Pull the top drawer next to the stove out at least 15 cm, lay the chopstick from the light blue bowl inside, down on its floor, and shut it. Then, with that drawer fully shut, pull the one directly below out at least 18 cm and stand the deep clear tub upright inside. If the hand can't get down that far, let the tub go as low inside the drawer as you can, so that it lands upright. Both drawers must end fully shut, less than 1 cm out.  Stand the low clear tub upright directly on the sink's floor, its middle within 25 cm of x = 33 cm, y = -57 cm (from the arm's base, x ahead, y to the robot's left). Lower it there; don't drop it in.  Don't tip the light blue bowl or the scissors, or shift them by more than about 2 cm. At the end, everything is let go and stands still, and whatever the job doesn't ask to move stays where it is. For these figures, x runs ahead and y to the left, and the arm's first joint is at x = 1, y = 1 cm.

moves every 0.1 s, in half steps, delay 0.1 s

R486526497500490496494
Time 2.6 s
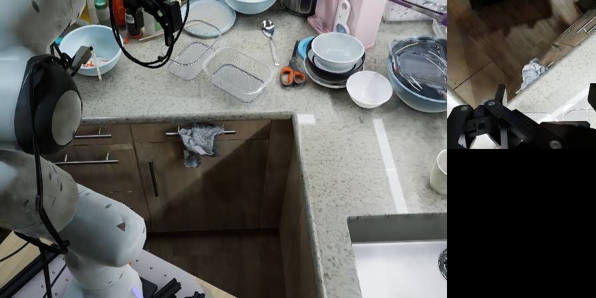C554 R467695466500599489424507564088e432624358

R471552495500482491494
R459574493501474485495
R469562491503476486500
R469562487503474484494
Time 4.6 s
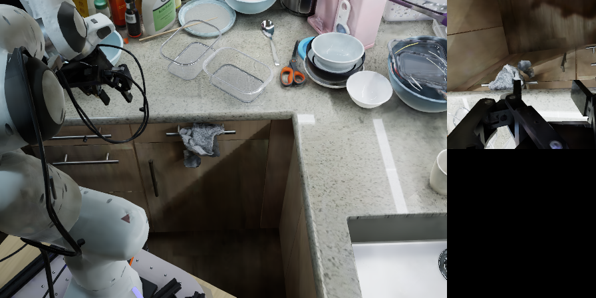C554 R439742461535594498407535512058e427625356

R464568500504476487495
R459574502503472484500
R453582500503470484494
R450586502503468484494
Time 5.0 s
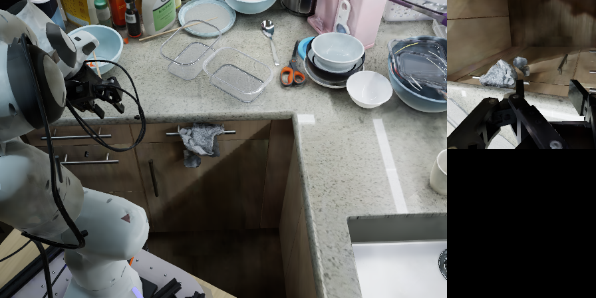C554 R434752460543590504410543499052e427625361

R456580503504470487495
R457582506505468485494
R455584509505466485494
R460574509505472489495
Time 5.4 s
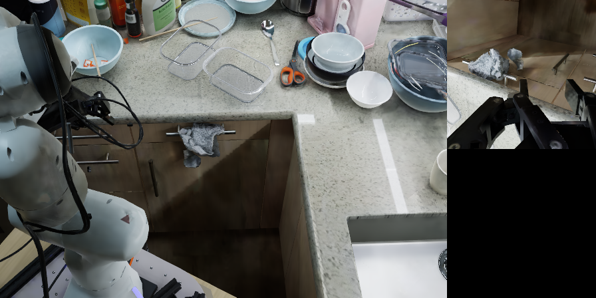C554 R428763460551585515416553485041e428625371

R454578511505470489495
R450580516506466487495
R460562518504474491500
R457564519503474488500
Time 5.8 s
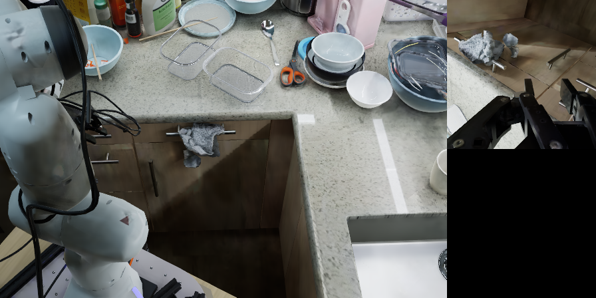C554 R422774459553581526424559472035e431628385

R457566524506470483500
R453568528510462480500
R447574526512458479500
R452572530512458479500
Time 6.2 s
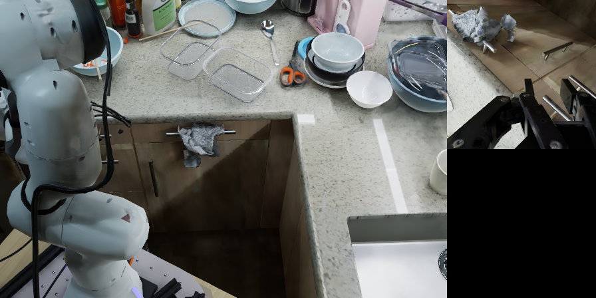C554 R416782461554574540437567461035e433633400

R457568533515458478500
R464560538515458478500
R467552540517458479500
R471544541517458479500
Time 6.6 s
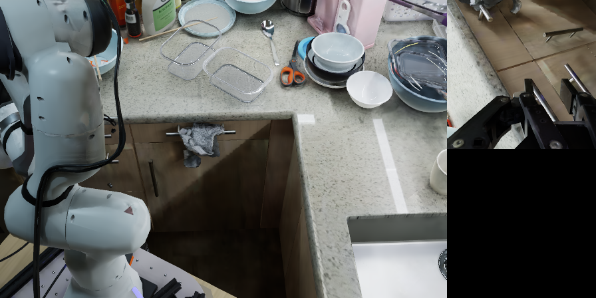C554 R411791465550565557455576453035e432642413

R474540540519456480500
R475536541519456480500
R475536541520456481500
R477532538520458483500
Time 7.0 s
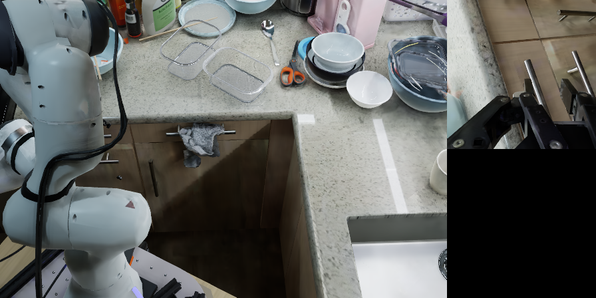C554 R408796470541555573475584451035e428649421

R479528534517464484500
R481524529515470487500
R484514523512480490500
R487510522511482492500
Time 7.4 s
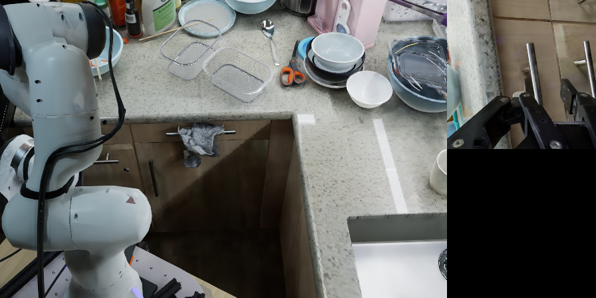C554 R405800473532547582489588453035e425655426

R487508522511482492500
R489508523511480492500
R489512522512480490500
R490512520510480489500
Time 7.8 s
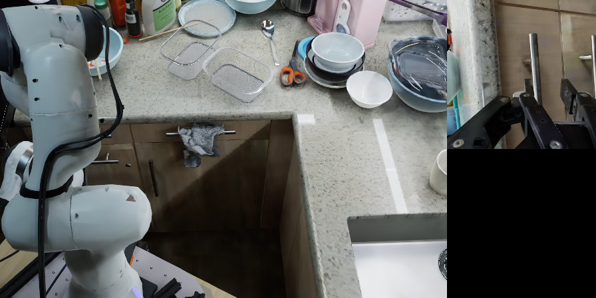C554 R404801475526543586496590456035e423658427

R492508516508486493500
R494504513505492494500
R495500511504496495500
R495496511504496497500
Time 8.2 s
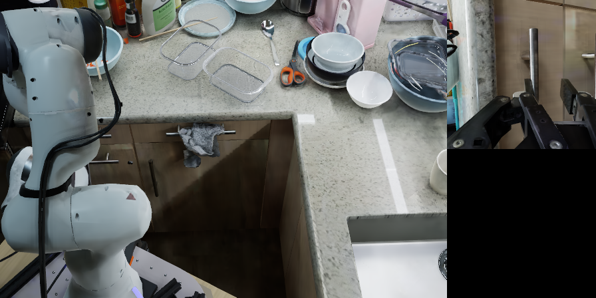C554 R403803476523541588500591458035e422661429

R495496511504496497500
R497496510
R498496508
R499498506
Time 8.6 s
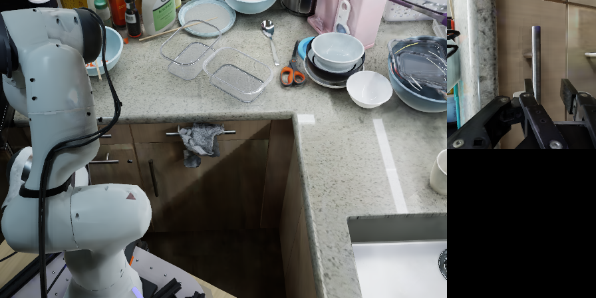C554 R403802477522540589501591459035e422661429

hold
hold
hold
hold
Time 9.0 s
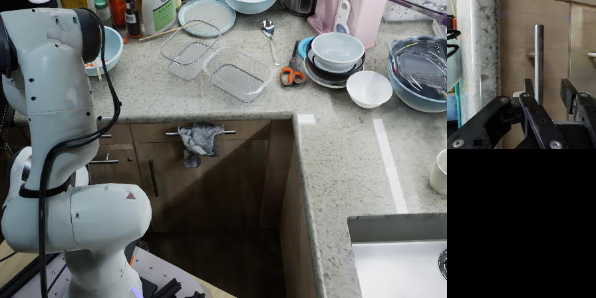C554 R403802477522539589502591459035e422661429

hold
R504508515
R507514530
R510520543
R512526548
R511528541
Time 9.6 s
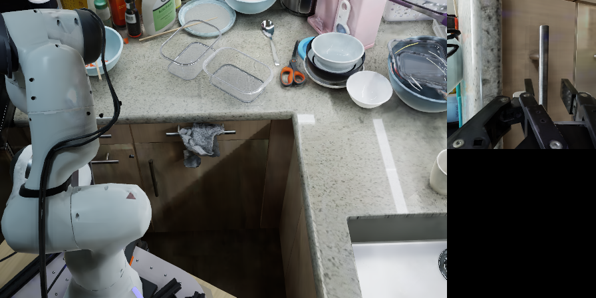C554 R404803483521537590502592462035e422663430

R508528533495502502500
R507524526493502501500
R505522522493502501500
R504518515493502501500
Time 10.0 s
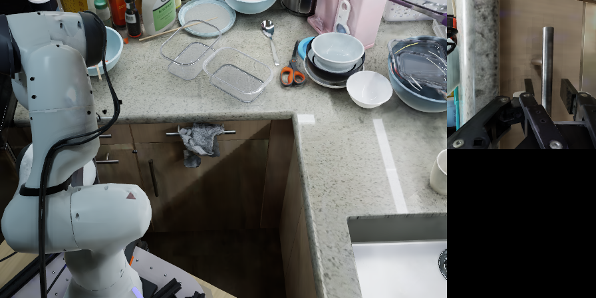C554 R405806487522537590503592462035e422665432

R503514508494502504500
R503512504494502504500
R503510499494500504500
R503508499494500504464
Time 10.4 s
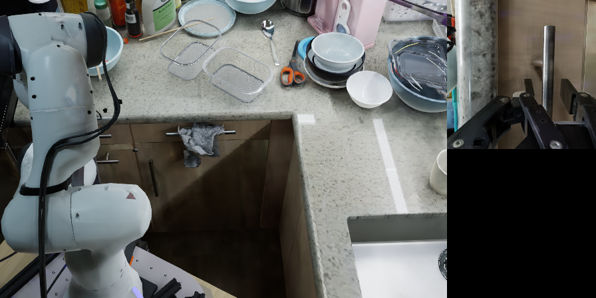C554 R405806489522536590503592462035e423666432

R503508499494502504464
R504506500495502502467
R502502501496502503478
R502504496495500502487
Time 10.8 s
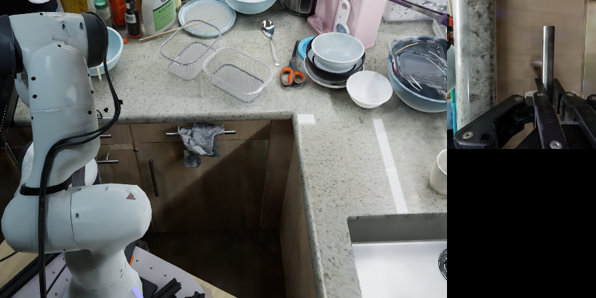C554 R405807489522537590503592461013e423666432

R502504496495500502487
R502504496495500502487
R502504496
R502504496
R502504496
R502504496
R502504468482502500490
R504504442471502499490
R505504411456502499490
R507504381445502498490
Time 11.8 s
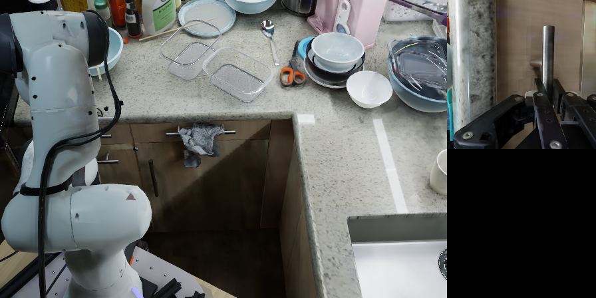C554 R405807488522544587503589455013e425662430

R506502383452502499490
R507502372452500499490
R507502368450500498490
R506500387457500497490
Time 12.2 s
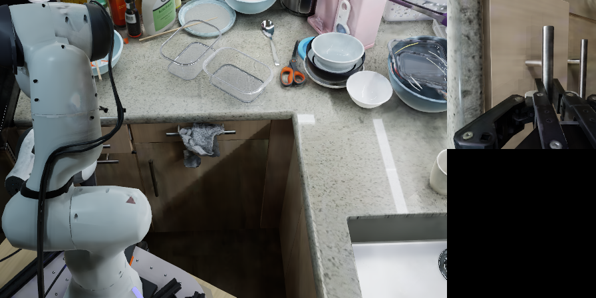C554 R406807476523561576503577437013e428654425

R507500381454502498490
R508500375451502496490
R506500392457502497490
R506498387457502497490
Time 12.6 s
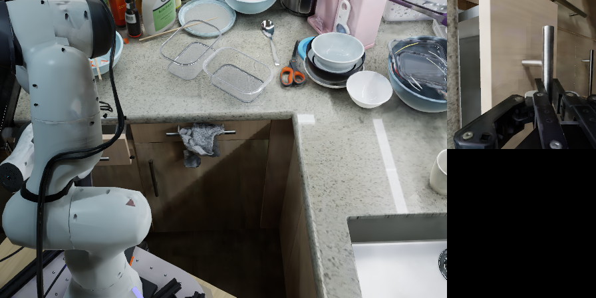C554 R406807464524575562504563422013e431648420

R507498390459502498490
R508498393459502498490
R506498410470502498490
R506498419472502498490
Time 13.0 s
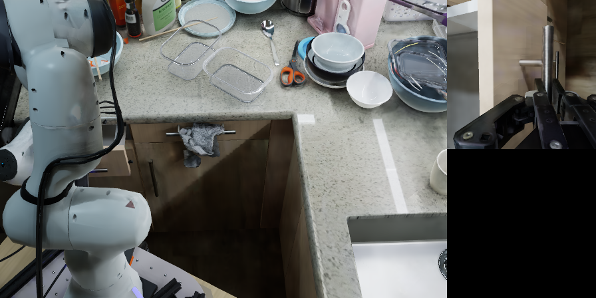C554 R406807455525584549504549413013e432645417

R506498425475502497490
R507498427475502497490
R506498429479502498490
R506498434480502499490
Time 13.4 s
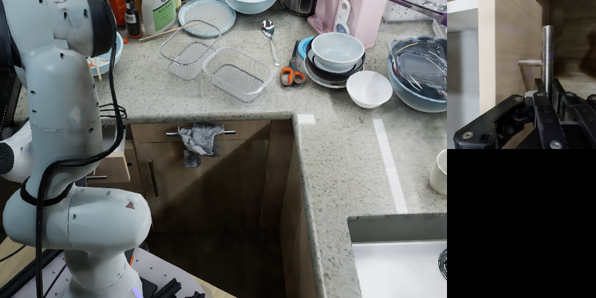C554 R407807450526587542505542409013e432644416

R505498436480502499490
R507496436480502499490
R507496436480502499490
R507496441483502498490
